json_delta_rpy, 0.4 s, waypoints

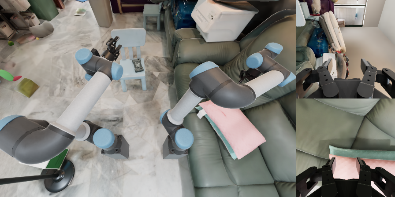R 383 -724 710, -15 1 -99, -86 -49 13, 42. L 519 161 954, 90 -42 11, -11 2 99, 58. Camera -181 -29 1494, 49 1 -87, 1 -100 0

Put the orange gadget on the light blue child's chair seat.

{"right": {"position": {"x": -156.3, "y": -64.1, "z": 12.6}, "rotation": {"roll": 0.9, "pitch": -0.1, "yaw": -2.3}, "grip": 0.50}, "left": {"position": {"x": -0.2, "y": 0.4, "z": 0.1}, "rotation": {"roll": 0.4, "pitch": 0.1, "yaw": 0.2}, "grip": 0.67}}
